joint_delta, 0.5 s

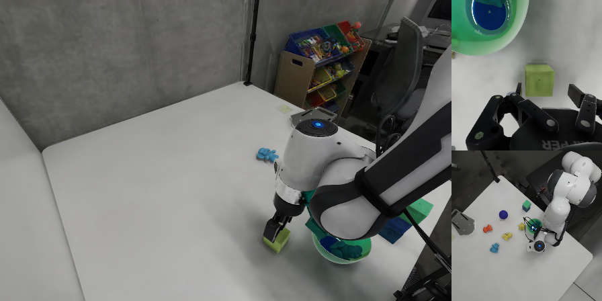R joints 19 38 7 -124 -7 161 12, 487 249 78, -2 3 -100, -34 94 3, 81. Camera 283 534 641, 66 -36 -66, -46 -89 2

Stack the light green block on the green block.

R521509480510480498530499
